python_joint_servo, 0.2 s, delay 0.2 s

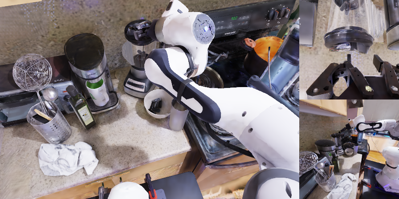R joints 66 -62 -82 -123 -53 158 -11, 626 -245 391, 84 20 -50, -23 97 0, 53. Camera -12 -60 832, 57 -18 -80, -31 -95 0
arm.servo_j([1.151, -1.080, -1.424, -2.152, -0.931, 2.754, -0.195])
arm.gripper.move(0.053)

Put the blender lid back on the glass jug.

arm.servo_j([1.078, -1.143, -1.367, -2.215, -0.921, 2.720, -0.240])
